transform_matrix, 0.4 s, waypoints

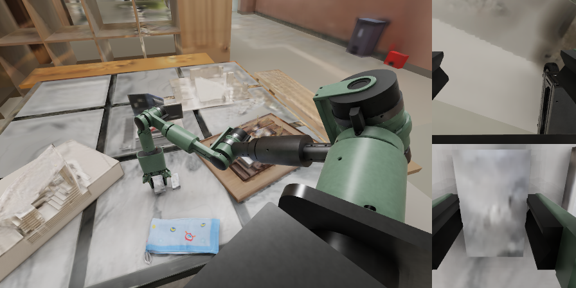R 692 -261 22, 0 0 -100, -44 -90 0, 44. L 496 440 173, 0 -1 -100, -2 -100 1, 75. Base. Head -44 40. Camera 87 -40 757, 55 -53 -65, -69 -72 0
right matrix: 0.898 -0.440 0.000 0.692 -0.440 -0.898 -0.004 -0.261 0.001 0.003 -1.000 0.022; gripper: 0.044
left matrix: 1.000 -0.017 -0.004 0.496 -0.017 -1.000 -0.012 0.440 -0.004 0.012 -1.000 0.173; gripper: 0.075
base: 0.000 0.000 0.000
head: -0.762 0.706

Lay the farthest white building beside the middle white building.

right matrix: 0.900 -0.435 -0.008 0.689 -0.435 -0.900 -0.005 -0.260 -0.005 0.008 -1.000 0.033; gripper: 0.064
left matrix: 1.000 -0.017 -0.003 0.496 -0.017 -1.000 -0.013 0.440 -0.003 0.013 -1.000 0.173
head: -0.759 0.706
